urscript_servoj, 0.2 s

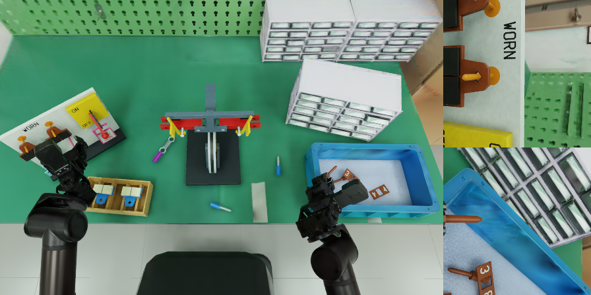R joints 20 -22 2 -127 -64 13 -62, 433 -338 150, 74 -39 -55, -64 -67 -39, 14. L joints 8 24 13 -117 41 36 44, 501 478 209, 76 56 -32, 59 -81 0, 87. Camera 138 -19 990, 43 1 -90, 2 -100 0
servoj([0.3553, -0.3828, 0.0310, -2.2168, -1.1211, 0.2225, -1.0771]) # right
rq_move(220) # right
servoj([0.1367, 0.4195, 0.2223, -2.0419, 0.7217, 0.6358, 0.7716]) # left
rq_move(44) # left

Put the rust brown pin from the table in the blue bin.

servoj([0.2860, -0.2870, 0.0044, -2.0912, -1.0438, 0.1034, -1.0960]) # right
rq_move(255) # right
rq_move(43) # left
